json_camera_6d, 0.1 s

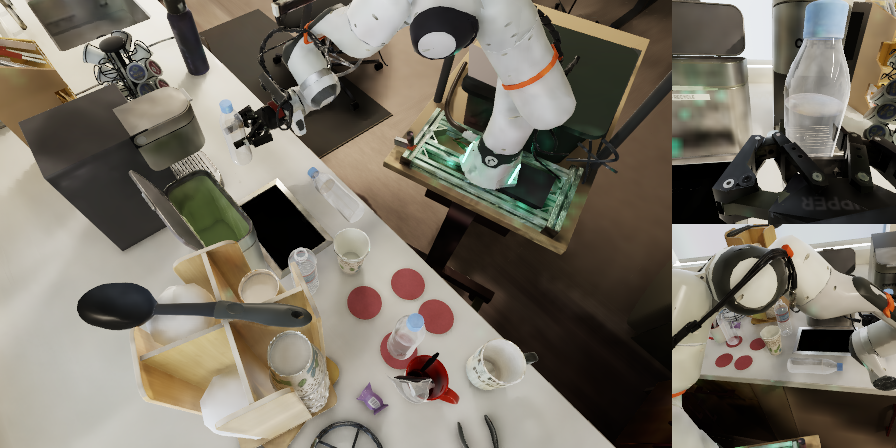R -293 -243 1048, -83 53 -18, -55 -72 43, 60. Camera 923, 0 -52 -85
{"arm": {"position": [-0.293, -0.243, 1.048], "rotation": [-0.097, -0.453, -0.886, -0.546, -0.720, 0.428], "gripper": 0.060}}

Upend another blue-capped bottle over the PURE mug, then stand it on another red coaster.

{"arm": {"position": [-0.296, -0.243, 1.049], "rotation": [-0.093, -0.449, -0.889, -0.547, -0.723, 0.422], "gripper": 0.021}}
